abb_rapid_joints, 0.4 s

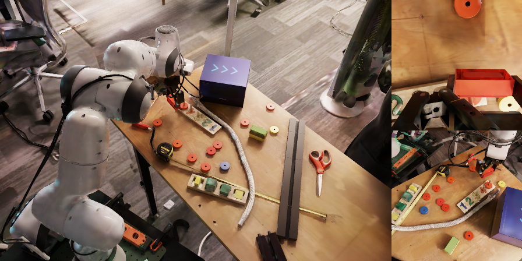R joints 10 29 9 -102 -7 129 42, 620 196 66, -3 -2 -100, 34 94 -3, 64. Camera -150 -483 1135, 51 37 -78, 59 -81 0
MoveAbsJ [10.3,28.5,8.6,-102.0,-7.0,129.1,41.9], vmax, fine, tool0;
g_MoveTo 64.2;

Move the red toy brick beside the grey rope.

MoveAbsJ [0.7,22.1,16.2,-113.0,-8.3,134.8,-3.5], vmax, fine, tool0;
g_MoveTo 24.0;
